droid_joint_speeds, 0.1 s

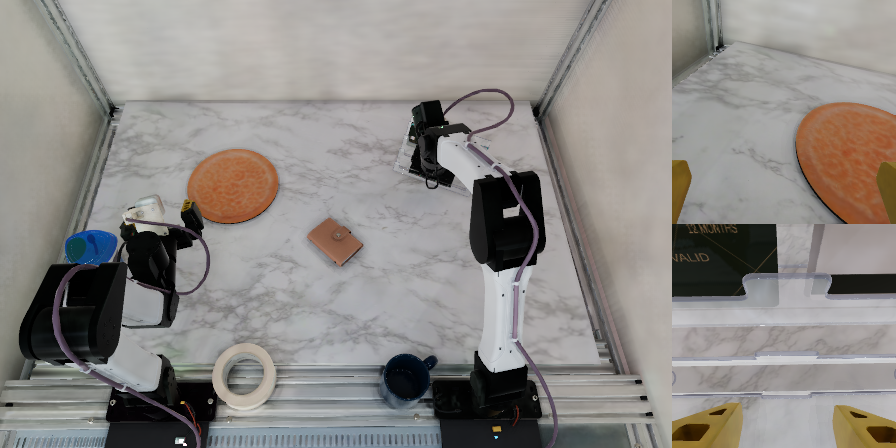R joints 12 126 98 -41 15 32, 502 -254 47, 38 -20 -90, -43 -90 2, 44. L joints 2 89 11 68 -9 -9, 363 337 107, 97 18 -18, 20 -97 13, 93. Camera -164 -6 944, 51 -2 -86, -1 -100 1

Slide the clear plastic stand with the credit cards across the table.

[-0.01, 0.05, -0.02, 0.05, -0.01, -0.01, 0.53, 0.00, 0.00, 0.00, 0.00, 0.00, 0.00, 0.00]
